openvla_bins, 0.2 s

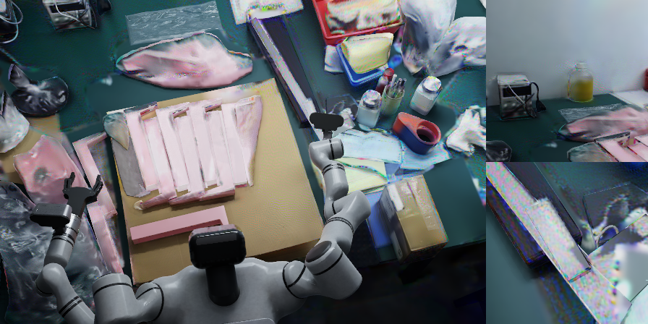R 264 -41 2009, 10 -3 99, 98 16 -9, 9. L -435 47 1720, 9 -73 68, 100 9 -4, 66. Camera 1809, 0 -44 -90

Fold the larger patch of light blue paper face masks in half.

127 141 116 128 122 128 0 128 128 128 128 128 128 255
